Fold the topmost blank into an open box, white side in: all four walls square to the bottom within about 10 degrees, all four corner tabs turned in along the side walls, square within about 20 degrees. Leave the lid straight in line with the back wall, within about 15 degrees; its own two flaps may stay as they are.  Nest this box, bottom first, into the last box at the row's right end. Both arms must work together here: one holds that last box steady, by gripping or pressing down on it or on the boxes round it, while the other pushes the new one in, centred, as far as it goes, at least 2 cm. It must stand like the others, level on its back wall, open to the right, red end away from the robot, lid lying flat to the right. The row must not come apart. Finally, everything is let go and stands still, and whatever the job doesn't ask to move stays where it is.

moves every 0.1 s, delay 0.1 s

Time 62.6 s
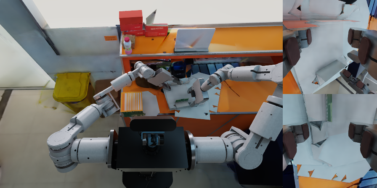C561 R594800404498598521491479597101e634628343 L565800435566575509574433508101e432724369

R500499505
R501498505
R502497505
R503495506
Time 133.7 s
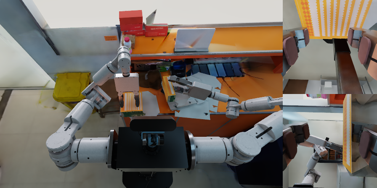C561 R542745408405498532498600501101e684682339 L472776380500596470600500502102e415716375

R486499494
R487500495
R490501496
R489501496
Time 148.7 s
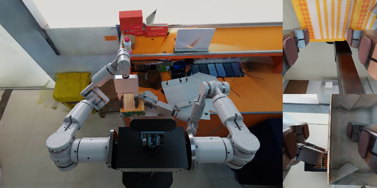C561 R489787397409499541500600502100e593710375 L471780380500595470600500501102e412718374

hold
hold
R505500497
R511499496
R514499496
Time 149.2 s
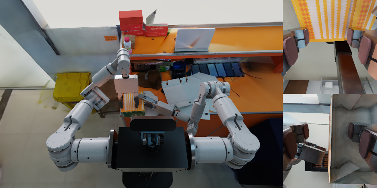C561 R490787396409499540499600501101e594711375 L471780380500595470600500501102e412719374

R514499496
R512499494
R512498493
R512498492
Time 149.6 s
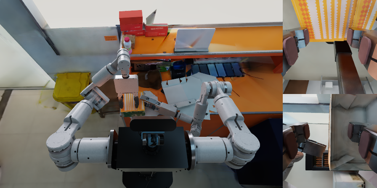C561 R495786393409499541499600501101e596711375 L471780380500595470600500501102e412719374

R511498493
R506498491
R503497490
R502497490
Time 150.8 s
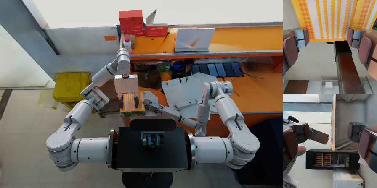C561 R499784385409499541499600501101e597713375 L471780380500595470600500501102e412719374

R500500495
R500500495
R500500496
R500501497
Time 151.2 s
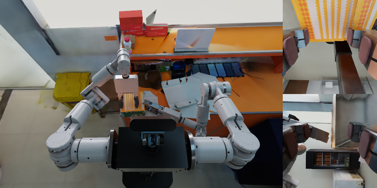C561 R499784383409499541499600501101e595713375 L471780380500595470600500501102e412719374

R500500497
R500500497
R500500497
R500500497
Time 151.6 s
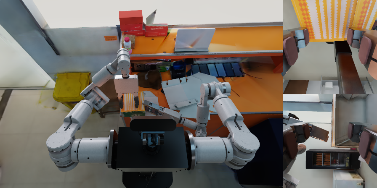C561 R499784382409499541499600501101e595714375 L471780380500595470600500501102e412719374

R500500498
R500500498
R500500497
R500500498
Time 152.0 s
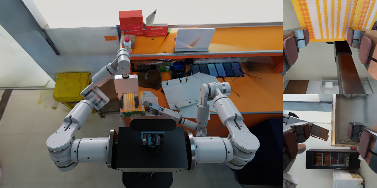C561 R499784381409499541499600501101e595714374 L471780380500595470600500501102e412719374

R500500498
R500500498e495503498
R500500497e495503498
R500500496
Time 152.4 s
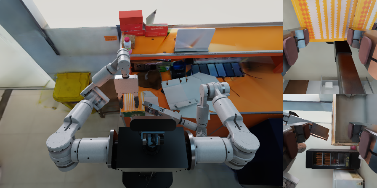C561 R499784380409499541499600501101e594715374 L471780380500595470600500501102e412719374

R500500498
hold
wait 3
R500500498
R500500496
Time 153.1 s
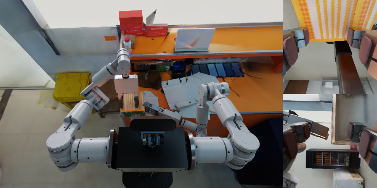C561 R499784379409499541499600501101e593715374 L471780380500595470600500501102e412719374

R500500498
hold
R500501507
R499502512
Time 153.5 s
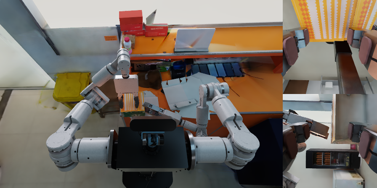C561 R499784379409499541499600501101e593715374 L471780380500595470600500501102e412719374

R499502514
R499501512
R500501512
R500501513
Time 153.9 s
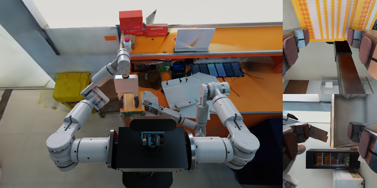C561 R499785384409499541499600501101e594714374 L471780380500595470600500501102e412719374

R499501514
R499501512
R498501511
R496501511
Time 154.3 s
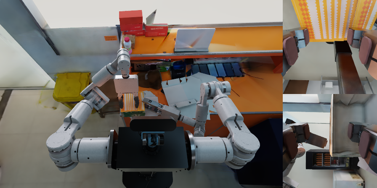C561 R498786389409499541499600501101e594712375 L471780380500595470600500500102e412719374

R495501510
R496501509
R497501507
R495501504
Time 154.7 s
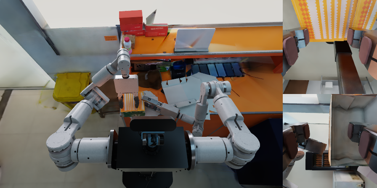C561 R497786393409499541499600501101e594711375 L471780380500595470600500501102e412719374

R494501503
R494500503
R494500502
R494500502
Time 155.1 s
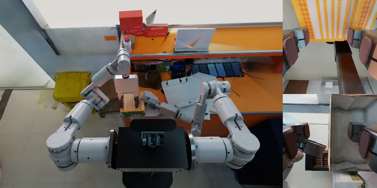C561 R494787394409499541499600501101e593711375 L471780380500595470600500500102e412719374

R495501502
R496501502
R497500501
R497500501
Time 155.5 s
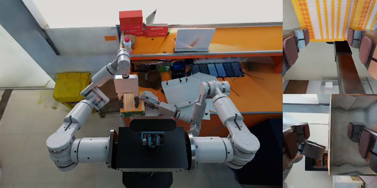C561 R493787395409499541499600501101e592711375 L471780380500595470600500500102e412719374

R497500501
R498500501
R498500501
R497500501
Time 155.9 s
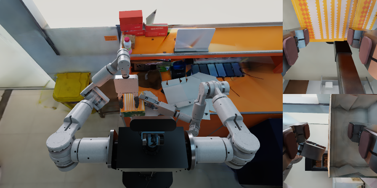C561 R492787396409499541499600501101e592711375 L471780380500595470600500500102e412719374

R497500501
R498500501e505502501
R498500501e505502501
hold
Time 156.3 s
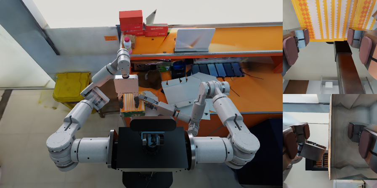C561 R490787396409499541499600501101e592710375 L471780380500595470600500500102e412719374

R498500500
R498500501
R498500501
R497500501
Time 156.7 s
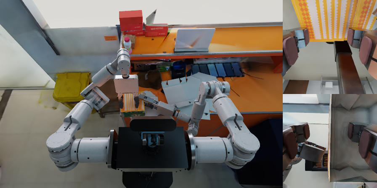C561 R490787396409499541499600501101e593710375 L471780380500595470600500500102e412719374

R497501501
R498500500
hold
hold
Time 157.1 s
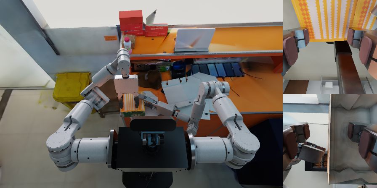C561 R489787397409499541499600501101e592711375 L471780380500595470600500501102e412718374

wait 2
L500499499
L500498499
L499497500
L499497499
L500497499
L500497500
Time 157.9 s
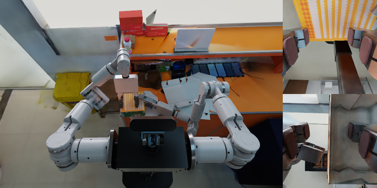C561 R489787397409499541499600501101e592711375 L471779379500595470600501501102e412718375

L499497500
L499497499
R501500500 L499492499
R503500500 L498488500
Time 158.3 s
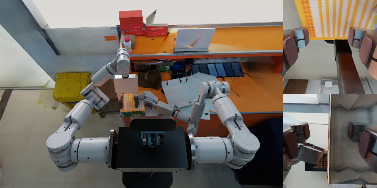C561 R489787397409499541499600501101e593711375 L470778379500595469600501502102e412717375

R503500499e506502501 L498486501
R503500499e506502501 L498486501
R504500500 L498486500
R504500500 L498486500
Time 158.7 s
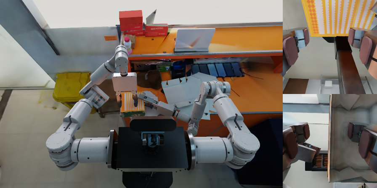C561 R490787396409499541499600501101e594711375 L469772379500595470600501502102e412714375

R504500500 L498486501
R503500499 L498488501
R507499498 L499494500
R512498497 Le505502499
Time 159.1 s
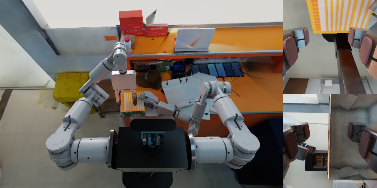C561 R492787396409499541499600501101e595711375 L468768379500595470600501502102e413711376

R514499497 Le505503499
R514499496
R514499496
R509500498
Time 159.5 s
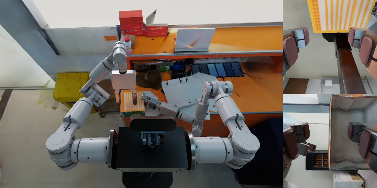C561 R498786394409499541499600501101e597711376 L468767379500595470600501502102e413711376

R509499498
R512498497
R513499497
R512500498
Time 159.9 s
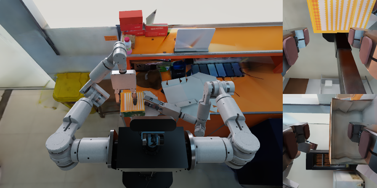C561 R502786392409499541499600501101e600711376 L468767379500595470600501502102e413711376

R510500498
R509499498
R508499498
R507499499
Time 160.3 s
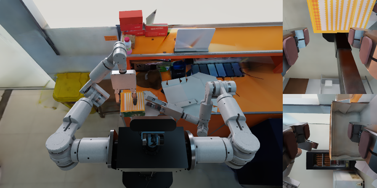C561 R506785392409499541499600501101e602711376 L468767379500595470600501502102e413711376

R507499499
R506500498
R506500498e498502499
R505499499e497502499
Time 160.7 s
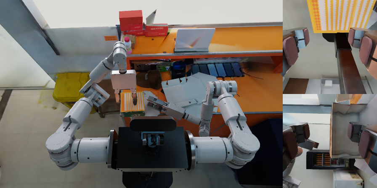C561 R508785391409499541499600501101e603711376 L468767379500595470600501502102e413711376

R505500499
R504500499
R504500499
R504499499
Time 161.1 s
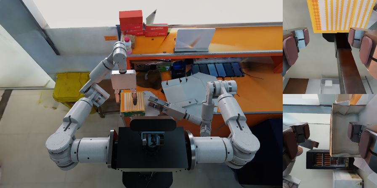C561 R510785391409499541499600501101e602711376 L468767379500595470600501502102e413711376

R503499499
R503500500
R503500500
R503500499
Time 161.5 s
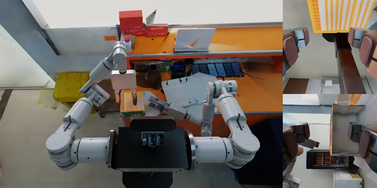C561 R511785390409499541499600501101e603711376 L468767379500595470600501502102e413711376

R502500499
R502500500
R502499500
R503499499
